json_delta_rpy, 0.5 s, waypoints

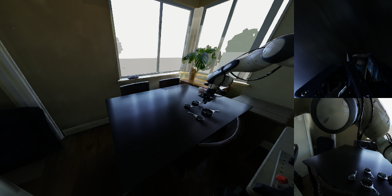R 615 -427 38, 13 14 -98, -86 51 -4, 28. Camera 186 503 504, 79 -41 -46, -47 -89 0

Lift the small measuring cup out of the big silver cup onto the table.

{"arm": {"position": {"x": 4.6, "y": -0.4, "z": -3.3}, "rotation": {"roll": -0.3, "pitch": 0.7, "yaw": -1.4}, "grip": 0.06}}
